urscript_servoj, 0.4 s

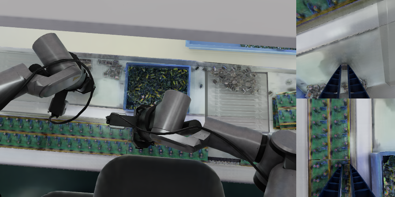R joints -44 -31 68 -99 132 -64 74, 257 33 5, 0 34 -94, 100 0 0, 15. L joints -54 50 -69 -86 -114 -67 59, 378 213 13, 1 0 -100, 31 95 0, 12. Camera 129 -16 1127, 20 2 -98, 8 -100 0
servoj([-0.7735, -0.5336, 1.1946, -1.7229, 2.3124, -1.1198, 1.2887]) # right
rq_move(217) # right
servoj([-0.9480, 0.8740, -1.2031, -1.5001, -1.9957, -1.1691, 1.0229]) # left
rq_move(224) # left

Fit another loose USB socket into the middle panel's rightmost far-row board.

servoj([-0.7514, -0.6635, 1.1316, -1.8402, 2.1801, -1.0570, 1.1945]) # right
rq_move(214) # right
servoj([-0.9283, 0.9922, -1.1092, -1.5300, -1.8110, -1.1287, 1.1620]) # left
rq_move(238) # left
